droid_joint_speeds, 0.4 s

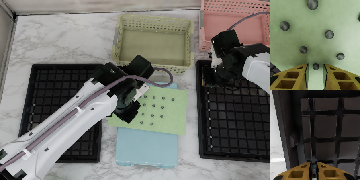R joints 11 114 80 -51 2 14, 385 -242 38, 10 -1 -99, -9 -100 0, 7. L joints -40 110 90 -70 -1 -1, 275 73 100, 0 1 -100, -64 -77 0, 18. Camera 145 32 694, 32 0 -95, -3 -100 -1

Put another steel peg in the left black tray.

[0.00, 0.00, 0.00, 0.00, 0.01, 0.01, 0.97, 0.00, 0.00, 0.00, 0.00, 0.00, 0.00, 0.81]
